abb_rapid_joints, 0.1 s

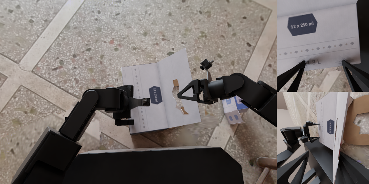R joints -37 47 63 -96 -115 -16 50, 363 -131 283, -5 77 -64, 1 -64 -77, 74. L joints 23 -19 -39 79 23 -60 -63, 353 59 172, -1 -36 -93, -100 4 -1, 99. Camera 226 64 950, 23 -5 -97, -5 -100 4
T_ROB_R: MoveAbsJ [-36.8,47.0,63.4,-96.1,-115.1,-15.9,50.5], vmax, fine, tool0;
T_ROB_R: g_MoveTo 74.0;
T_ROB_L: MoveAbsJ [22.8,-18.7,-38.5,79.2,22.8,-60.3,-62.9], vmax, fine, tool0;
T_ROB_L: g_MoveTo 98.9;

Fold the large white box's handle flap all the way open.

T_ROB_R: MoveAbsJ [-38.0,43.0,63.4,-100.1,-114.9,-21.1,48.3], vmax, fine, tool0;
T_ROB_R: g_MoveTo 57.9;
T_ROB_L: MoveAbsJ [22.4,-19.1,-38.6,78.7,22.7,-60.1,-63.1], vmax, fine, tool0;
T_ROB_L: g_MoveTo 100.0;
